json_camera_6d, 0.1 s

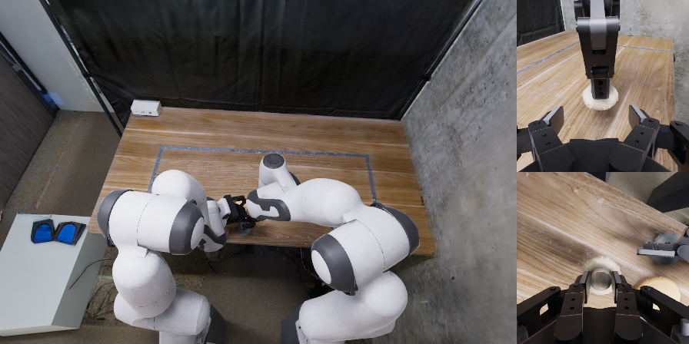R 42 135 1207, -2 52 85, -92 32 -22, 25. L -9 155 1211, 84 -8 54, 38 81 -46, 73. Camera 1215, 2 -52 -86
{"right": {"position": [0.042, 0.135, 1.207], "rotation": [0.387, 0.790, -0.476, -0.922, 0.321, -0.216], "gripper": 0.025}, "left": {"position": [-0.009, 0.155, 1.211], "rotation": [0.399, -0.585, -0.706, 0.376, 0.807, -0.456], "gripper": 0.073}}

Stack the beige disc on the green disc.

{"right": {"position": [0.039, 0.130, 1.211], "rotation": [0.386, 0.793, -0.471, -0.922, 0.317, -0.222], "gripper": 0.000}, "left": {"position": [-0.009, 0.154, 1.209], "rotation": [0.399, -0.601, -0.692, 0.384, 0.795, -0.470], "gripper": 0.073}}
